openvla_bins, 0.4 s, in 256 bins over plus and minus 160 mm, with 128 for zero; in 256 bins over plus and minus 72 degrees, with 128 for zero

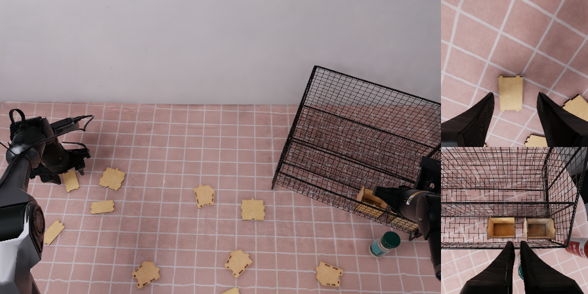R 369 108 797, 17 6 98, 93 34 -18, 9. L -381 69 990, 0 46 89, 92 -35 19, 52. Camera 939, 1 -47 -88

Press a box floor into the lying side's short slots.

128 128 128 128 128 128 21 129 128 128 127 128 128 130
